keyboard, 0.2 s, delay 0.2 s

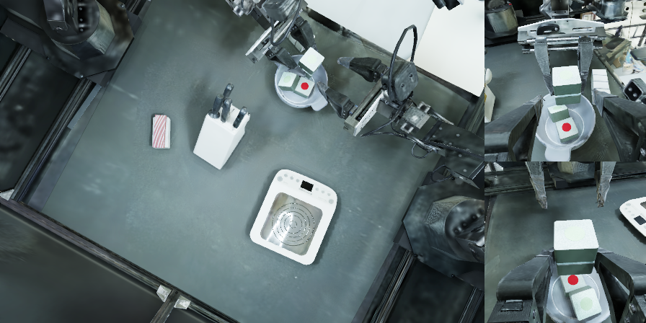R 132 661 256, 73 29 -62, -65 -1 -76, 37. L 173 623 222, -73 27 62, 65 0 76, 51. Camera 784, 0 100 8, 100 0 0

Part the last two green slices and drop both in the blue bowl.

R> d1 x15 L> a1 w1
